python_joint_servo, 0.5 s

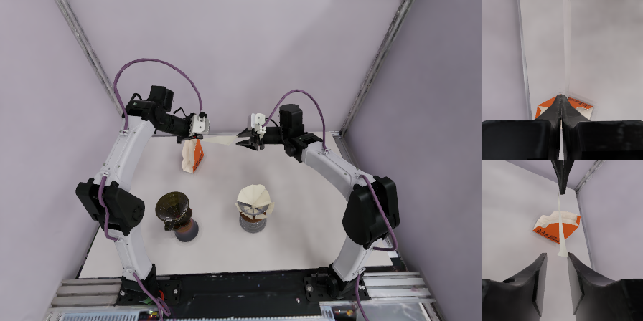R joints 22 102 89 -4 -57 -44, 411 3 300, 16 97 -15, 87 -7 49, 25. L joints -11 112 125 -70 40 84, 440 143 289, 30 -71 -63, -87 7 -49, 0. Camera -118 1 808, 65 0 -76, -2 -100 -1
right.servo_j([0.383, 1.782, 1.551, -0.070, -0.994, -0.762])
right.gripper.move(0.025)
left.servo_j([-0.190, 1.953, 2.183, -1.221, 0.699, 1.459])
left.gripper.move(0.000)

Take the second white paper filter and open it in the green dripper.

right.servo_j([0.383, 1.791, 1.581, -0.075, -0.993, -0.760])
right.gripper.move(0.026)
left.servo_j([-0.185, 1.952, 2.179, -1.220, 0.698, 1.458])
